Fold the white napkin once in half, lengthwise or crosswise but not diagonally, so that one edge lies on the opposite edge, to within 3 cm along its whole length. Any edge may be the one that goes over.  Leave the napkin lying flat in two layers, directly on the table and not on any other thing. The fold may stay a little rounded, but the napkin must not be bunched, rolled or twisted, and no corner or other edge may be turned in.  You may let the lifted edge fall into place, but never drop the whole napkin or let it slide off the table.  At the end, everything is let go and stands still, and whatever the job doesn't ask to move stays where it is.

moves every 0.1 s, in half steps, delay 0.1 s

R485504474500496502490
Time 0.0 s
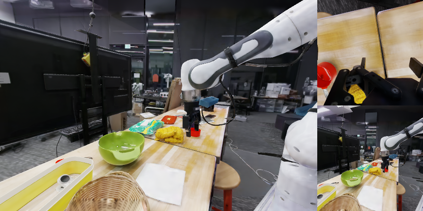C511 R544565402511599496436504423089e625461331

R470508449500492502490
R455512425501488504493
R460510430501490504500
R458510428501492506490
R459508426501492506490
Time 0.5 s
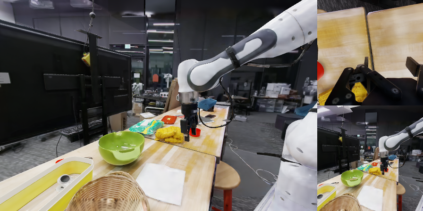C511 R538566392511599496442504419078e625461330

R454508418502492509490
R462506430503494507500
R462506428503494507490
R459508426502494509490
R455510417500492508493
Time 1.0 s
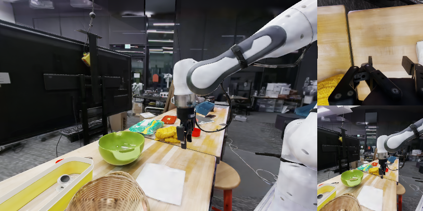C511 R531568379510599497448503415058e626462330

R464508431500494508500
R462508430501494506490
R458510428501494506490
R450512418501492506490
R458512430499494506500
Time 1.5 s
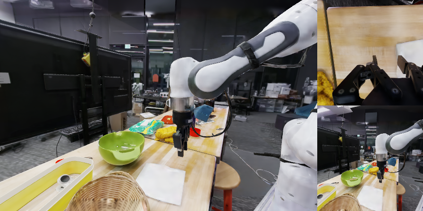C511 R524570366507600499454503411048e625462329

R454512429499494506490
R451510426499492506490
R444510416499492506493
R450508428497494505500
R449508425497494505500
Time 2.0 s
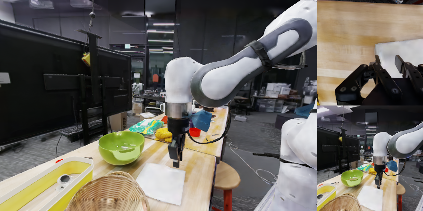C511 R517572353505600501460503408038e623461330

R445508425497492505500
R442508418497492505500
R450508428495494505500
R455506435495494503500
R459506444497496503500
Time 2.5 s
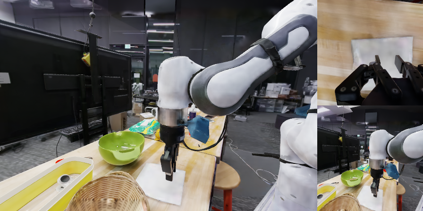C511 R511574342503600501466502406038e619461331

R460504448497496503500
R465504454
R469502463500498502500
R474502470
R475500474500498502500
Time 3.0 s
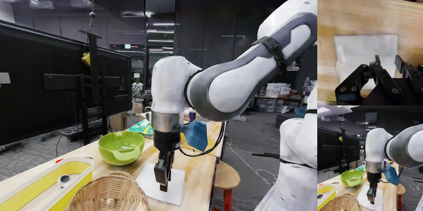C511 R506575334502600499469500405038e615461332

R476500478
R478500481502498502500
R478500481
R481500484
R484500488
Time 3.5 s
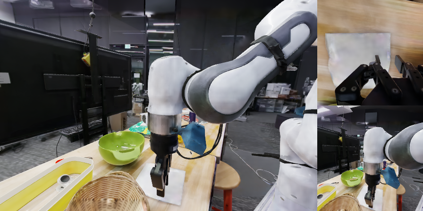C511 R504575331501600499470499405038e613461333

R487498493
R488498497
R488498497
R490498498
R495500497
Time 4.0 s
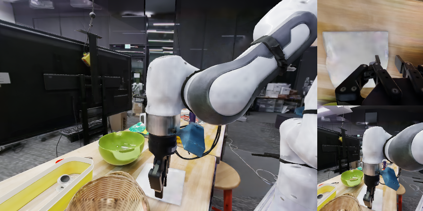C511 R502575330501600500470500405038e612461334

hold
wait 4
R502506498
R503510497
R505516495
R505516495
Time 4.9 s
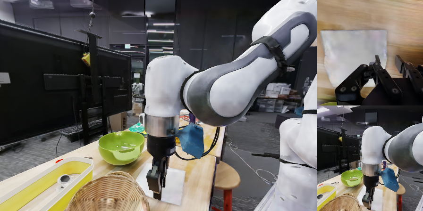C511 R502576329501600500470500405038e611461334

R507520497
R508522502
R508520502
R507516504
R507510504
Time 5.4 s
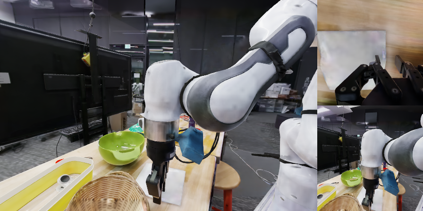C511 R502578328501600499470500405038e609461335

R507508504
R507506504
R507506504
R507504504
R505502503
R503500503
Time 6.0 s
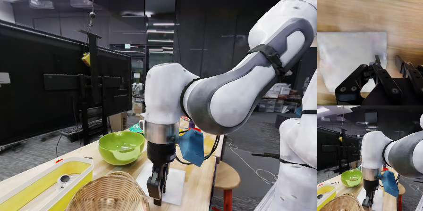C511 R502579328501600499470500405038e609461335

R503498503
R502496500
R502496500
R502496500
hold
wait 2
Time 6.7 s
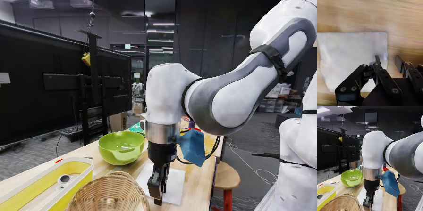C511 R503579329500600500470500405038e610461335

hold
hold
hold
R500500500500500500462
R500500500500500500462
R500500500500500500466
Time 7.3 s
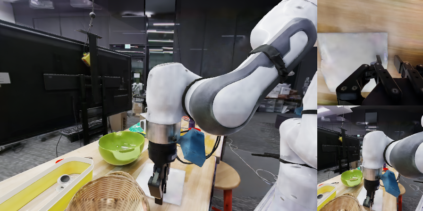C511 R503579329500600500470500405023e610461334

R500500500500500500477
R500500500500500500487
R500500500500500500492
R500500500500500500492
R500500500500500500492
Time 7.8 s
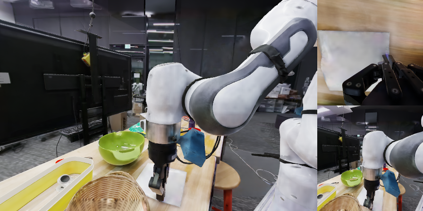C511 R503579329500600500470500405008e611461334

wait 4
R500480502496500501492
R502460502489500504492
R505434513478500506492
R511414523468498507492
R520412541461496512492
R524416552454494515492
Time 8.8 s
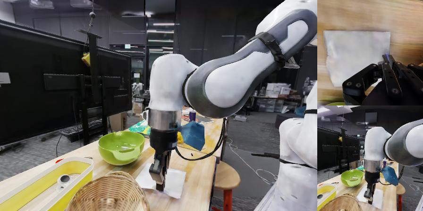C511 R503572331497600492468491406008e615461333

R529440564451494516492
R534462571450494516492
R527482547463494512492
R524498548463494512492
R524506550460494514492
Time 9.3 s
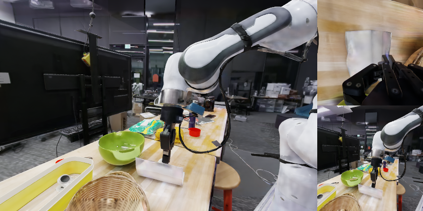C511 R507562345489594468469466411008e623461335

R518504541465494511492
R518516551463494512492
R513526552463494512492
R507526544464496513492
R503532542469496512492
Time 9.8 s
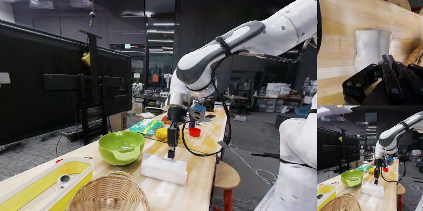C511 R513566355484584449473447420008e621460340

R501530535471496510492
R498528528475496511492
R495522525477498509492
R491514521482498508492
R490508518486498507492
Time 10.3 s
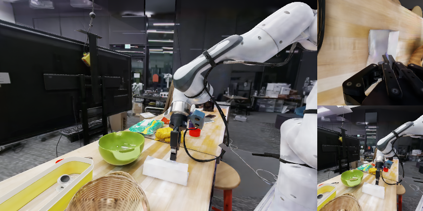C511 R515572360482578440475437426008e616460345

R488506518490498508492
R488504520490498508492
R488506520492498507492
R487506522492498507492
R488506520492498507492
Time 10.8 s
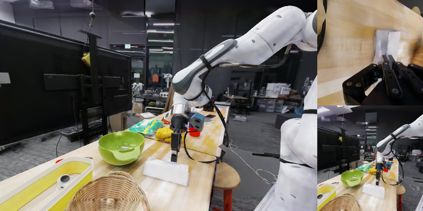C511 R516574362482577439475436427008e614460346

R486502517492498507492
R487500514492498507492
R485496511492498507492
R485496511492498507492
R485494511492498507492
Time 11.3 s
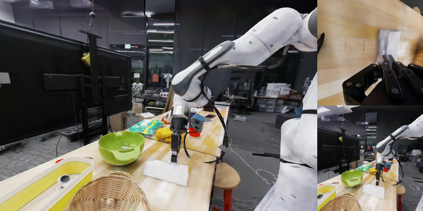C511 R516575363482577438476436427008e612460347

R485494511492498507492
R488496510495500505492
R490498506
R496500501
hold
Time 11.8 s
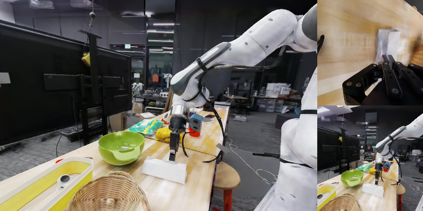C511 R514574365480575436477433429008e611460349

hold
hold
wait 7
R503498503500500500514
R505498507500500500514
R507490516502500498525
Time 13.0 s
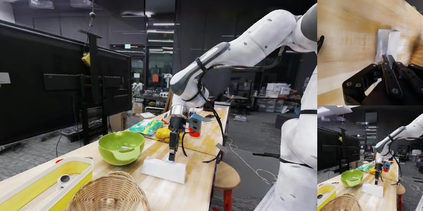C511 R514574365480574436478433429013e611460349

R511480523504500499516
R511448525515500495523
R513418525527500489516
R514388519538500484517
R512370513545500481510
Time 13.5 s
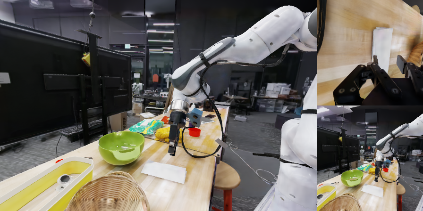C511 R514565368481579442477439424048e616460345

R511404506536502485507
R511444506523502489500
R512486509512502490500
R512508513506502491500
R509516514504502491500
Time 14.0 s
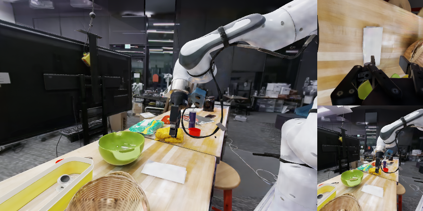C511 R514551367483587454476451417055e625461338

R507516514504502491500
R506512511504500493500
R503506507
R497500503
R496496501
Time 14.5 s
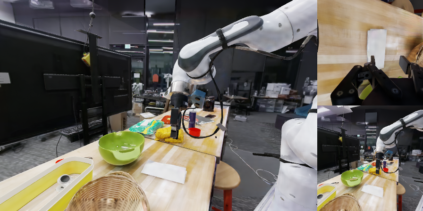C511 R516554368486588455474453416055e624460339

R496494501
R496496501
hold
hold
hold
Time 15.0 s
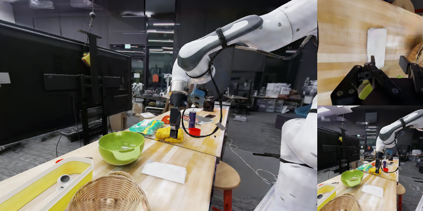C511 R515553369486588455474453416055e624460339

hold
hold
hold
hold
hold
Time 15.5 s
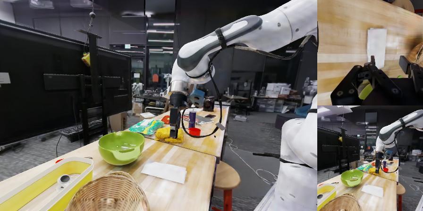C511 R515553369486588455473453416055e623460339

hold
hold
hold
hold
hold
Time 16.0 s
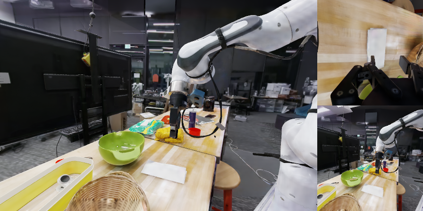C511 R515553369486588455473453416055e623460339

hold
hold
hold
hold
hold
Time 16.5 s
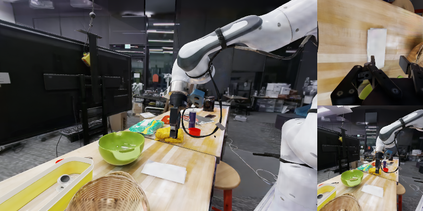C511 R515553369486588455473453416055e623460339

done
